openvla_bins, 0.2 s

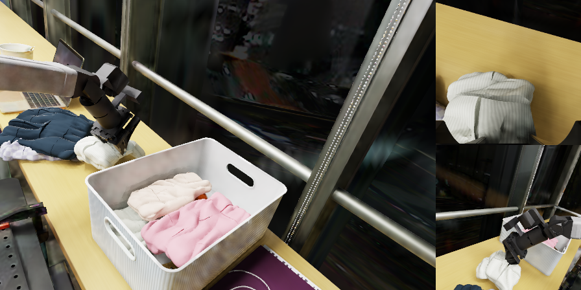R -296 10 803, 11 46 88, 86 40 -31, 48. Camera 551, 21 -85 -48

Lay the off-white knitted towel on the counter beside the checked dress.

125 134 131 126 127 129 19
